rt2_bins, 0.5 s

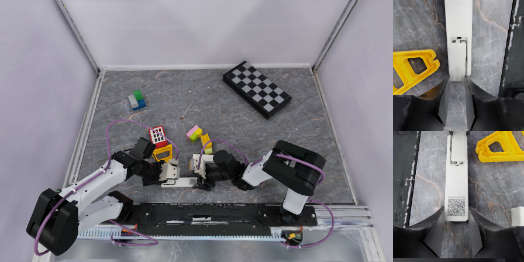R 129 45 20, -2 89 -46, 100 2 -1, 36. L 129 179 37, 1 -51 -86, -100 2 -2, 22. Camera -161 7 953, 49 3 -87, 1 -100 -3

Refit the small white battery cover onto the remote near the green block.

0 126 128 128 128 128 131 180 128 128 131 125 123 131 221
